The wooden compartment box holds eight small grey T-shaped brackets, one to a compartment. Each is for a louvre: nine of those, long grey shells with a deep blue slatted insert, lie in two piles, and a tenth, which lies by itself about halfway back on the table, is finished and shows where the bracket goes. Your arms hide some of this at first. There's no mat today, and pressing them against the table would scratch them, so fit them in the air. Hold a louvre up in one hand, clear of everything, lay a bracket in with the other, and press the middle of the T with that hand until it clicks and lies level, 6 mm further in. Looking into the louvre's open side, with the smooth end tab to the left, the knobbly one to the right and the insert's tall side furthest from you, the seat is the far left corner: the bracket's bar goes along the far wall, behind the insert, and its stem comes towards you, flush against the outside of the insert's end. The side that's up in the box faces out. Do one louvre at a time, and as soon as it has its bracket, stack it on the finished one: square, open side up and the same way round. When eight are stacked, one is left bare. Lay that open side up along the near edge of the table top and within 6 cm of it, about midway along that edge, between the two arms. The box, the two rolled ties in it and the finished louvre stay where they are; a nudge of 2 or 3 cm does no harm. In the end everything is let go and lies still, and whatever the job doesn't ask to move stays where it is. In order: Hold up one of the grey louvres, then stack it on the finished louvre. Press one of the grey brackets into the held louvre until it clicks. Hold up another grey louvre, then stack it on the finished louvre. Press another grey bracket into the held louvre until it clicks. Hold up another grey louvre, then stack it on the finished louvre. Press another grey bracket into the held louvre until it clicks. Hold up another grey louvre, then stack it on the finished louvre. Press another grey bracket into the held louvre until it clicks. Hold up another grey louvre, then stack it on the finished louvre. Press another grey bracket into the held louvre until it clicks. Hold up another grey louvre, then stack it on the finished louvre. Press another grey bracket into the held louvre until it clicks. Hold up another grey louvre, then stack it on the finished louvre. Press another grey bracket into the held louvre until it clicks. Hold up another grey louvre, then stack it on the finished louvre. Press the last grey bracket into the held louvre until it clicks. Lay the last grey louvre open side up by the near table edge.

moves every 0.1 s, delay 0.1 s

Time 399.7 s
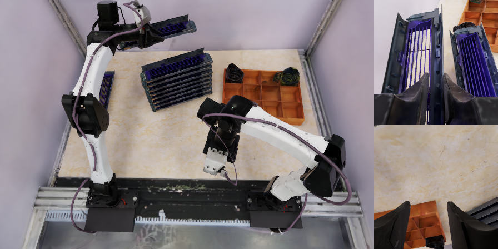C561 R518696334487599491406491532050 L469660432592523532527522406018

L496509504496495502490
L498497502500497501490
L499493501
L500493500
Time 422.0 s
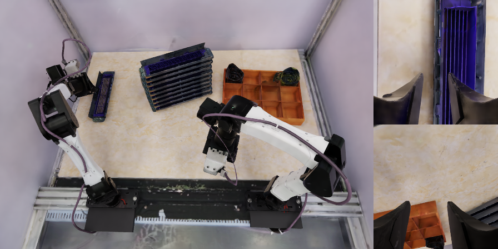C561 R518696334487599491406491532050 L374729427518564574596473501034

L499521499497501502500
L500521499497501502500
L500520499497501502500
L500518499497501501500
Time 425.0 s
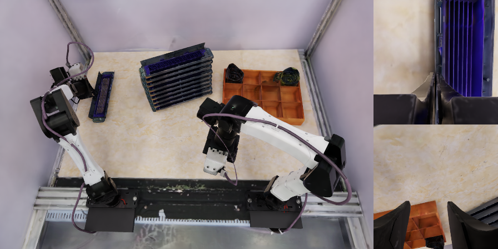C561 R518696334487599491406491532050 L375734426518568571597474501004

L514463476503507500497
L521462469505510499498
L518465477506509499498
L518466478508510498498
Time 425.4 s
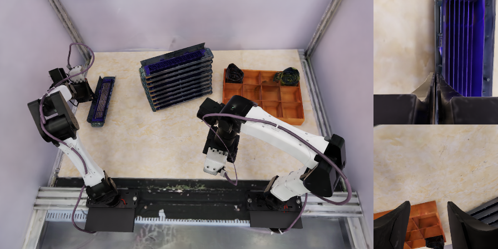C561 R518696334487599491406491532050 L378731417518573566597476499003

L521468477509512497498
L526472470509513496498
L529469468509514496498
L530468469510515496498
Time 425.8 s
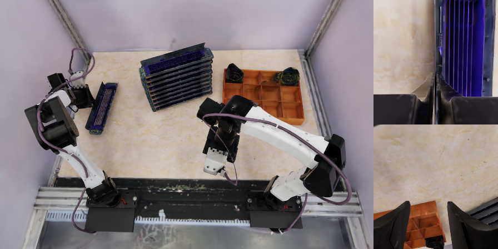C561 R518696334487599491406491532050 L382729407521574564597478493003

L531469468510515495498
L526473477510513495498
L527476475509513494498
L529478474509514494498
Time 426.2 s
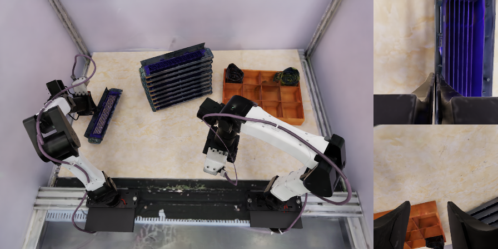C561 R518696334487599491406491532050 L387726396526573563596479484003

L533478466508515494498
L529478475508513493498
L531477475508514493498
L533478474508515493498
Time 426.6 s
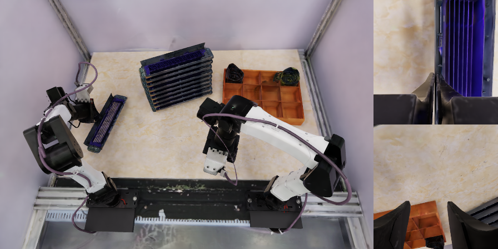C561 R518696334487599491406491532050 L392724386532573561595479476003

L539480466506517492498
L534479474506514492498
L536478476506515492498
L540479475506516491498
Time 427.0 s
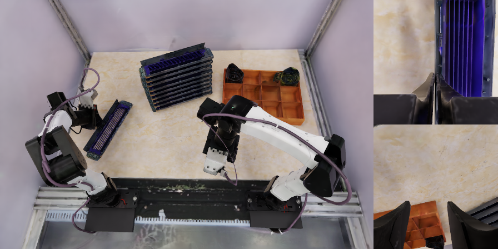C561 R518696334487599491406491532050 L399721376538573557591480464003

L547479469505519491498
L541481476505516490498
L546479479505517490498
L549479479504518489498
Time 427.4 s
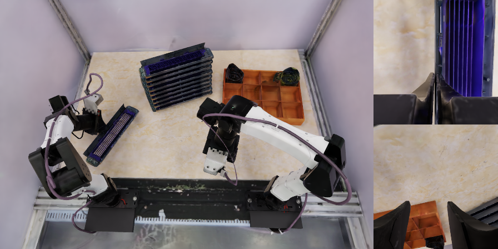C561 R518696334487599491406491532050 L405718369543573553587481455003

L547480481503517489498
L551476483503518489498
L553476485502519488498
L547477489503516489498
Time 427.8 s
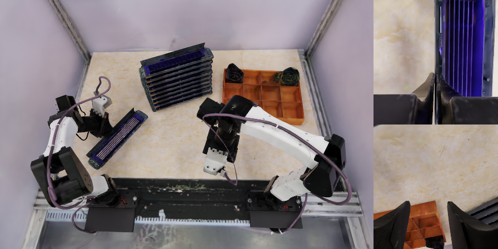C561 R518696334487599491406491532050 L414716364551573546579481442003

L549476491503517488498
L550474494503518489498
L551474496503518489498
L554475497503519489498
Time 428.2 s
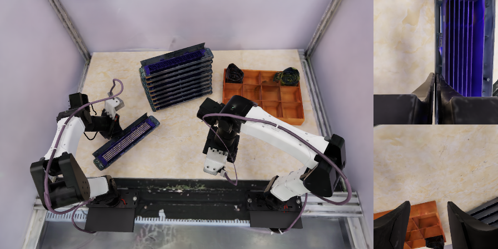C561 R518696334487599491406491532050 L426714360559573535568478430003

L553478498503519489498
L552481498502518489498
L553487500501517489498
L553491502500516489498
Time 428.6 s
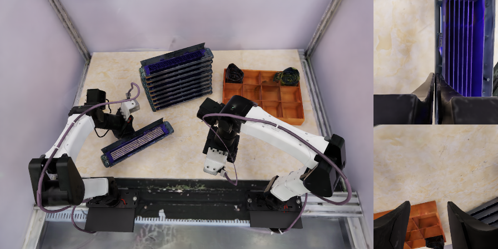C561 R518696334487599491406491532050 L440713357566573520550478416003

L551492504500515489498
L551496504501515489498
L551498506501515489498
L552499506502515489498
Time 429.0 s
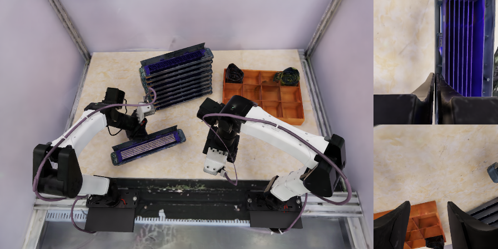C561 R518696334487599491406491532050 L452718356568573506534476409003

L553502505501516489498
L553502506501515489498
L548499507501513489498
L545498507501512489498
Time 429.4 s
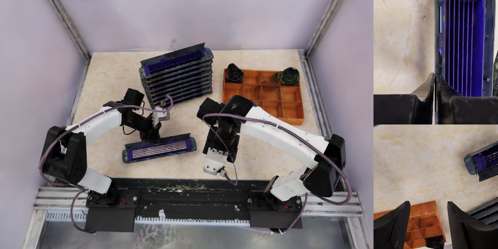C561 R518696334487599491406491532050 L462724355568573495520474405003

L541495506501511489498
L539494505501510489498
L533491504501508489498
L529490503500507489498
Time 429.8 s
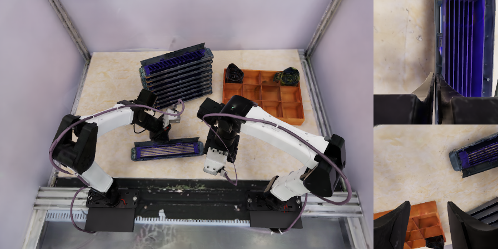C561 R518696334487599491406491532050 L470729355567573488510474404003

L527489504500507489498
L527489503500507489498
L526489502500507489498
L524488500499506489498
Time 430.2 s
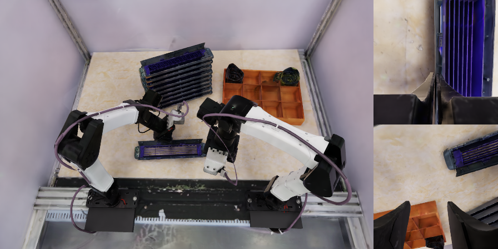C561 R518696334487599491406491532050 L473730356567573486507475403003

L523489501499505489498
L522491501499504489498
L521490501499504489498
L519488500498503489498
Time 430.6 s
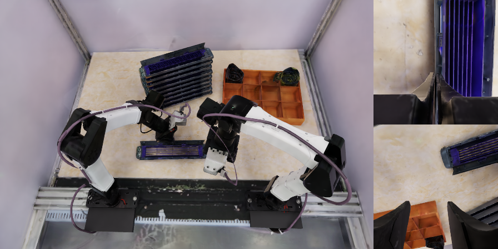C561 R518696334487599491406491532050 L474732356567573485505475403003

L518487499498503489498
L517486499498503489498
L517486498498503490498
L516486498497503490498
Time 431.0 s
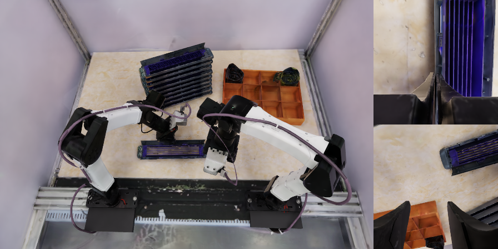C561 R518696334487599491406491532050 L475732357567572485504477403003

L516487497497503490498
L514488497497503491498
L511490497497502493498
L507493496497502495498
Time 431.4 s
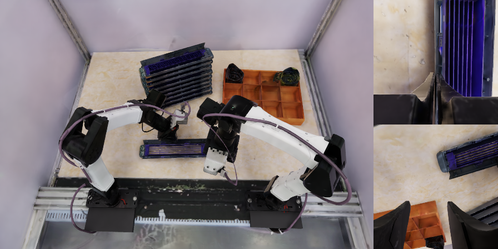C561 R518696334487599491406491532050 L478731357571569484501476403003

L504496497498501497498
L501499497
hold
hold
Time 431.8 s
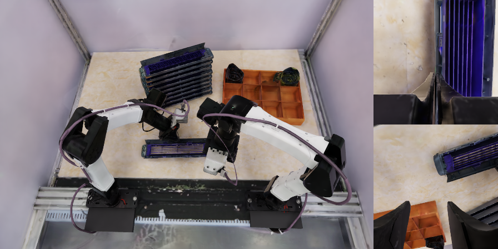C561 R518696334487599491406491532050 L479729356573565481499474403003

L498501499
L498501499
L498501500
L498501499
L498501499
L498501499
L498501499
L501502496
L503503493
L509504483
L514506475
L516506471
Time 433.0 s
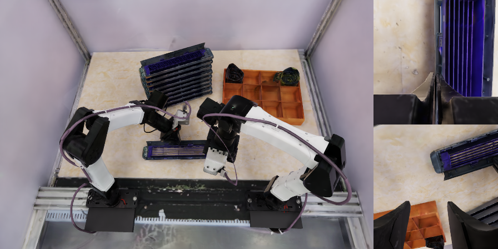C561 R518696334487599491406491532050 L482731351573565478497471404003

L516502477503498500498
L515499487505496500498
L509498498505495500498
L507500500505495500498
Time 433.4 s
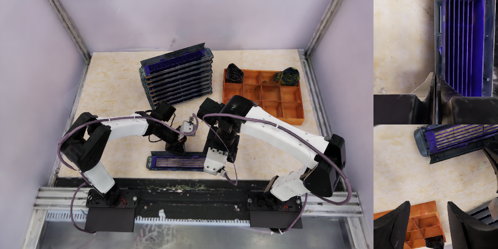C561 R518696334487599491406491532050 L486732342572565476495470405003

L506501500505495500498
L505502498505496500498
L504503500505497500498
L503503504505497499498
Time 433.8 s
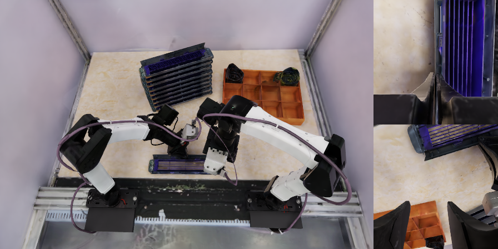C561 R518696334487599491406491532050 L488733340572566476496470405003

L502505507505497499498
L501506506505497500498
L500507505504497500498
L500510505504498501498
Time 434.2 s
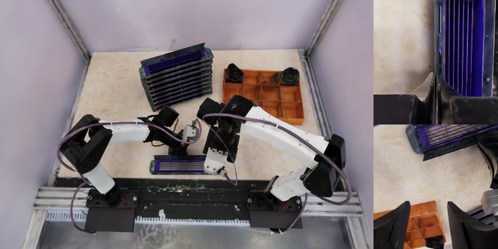C561 R518696334487599491406491532050 L489734340573565478497471404003

L499509504504498501498
L499508504504498501498
L499508504504498501498
L499508504503499501497
